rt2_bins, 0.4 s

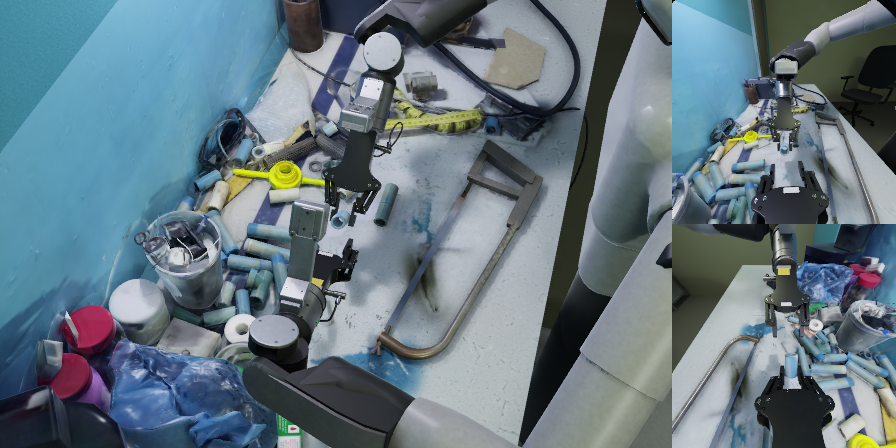R 420 40 113, -2 81 -59, 100 2 0, 22. L 414 116 142, 6 -91 -40, -100 -6 1, 44. Camera 193 732 1090, 19 -56 -81, -95 -32 0

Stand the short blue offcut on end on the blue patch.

0 129 126 129 128 128 128 212 131 110 124 128 128 127 96
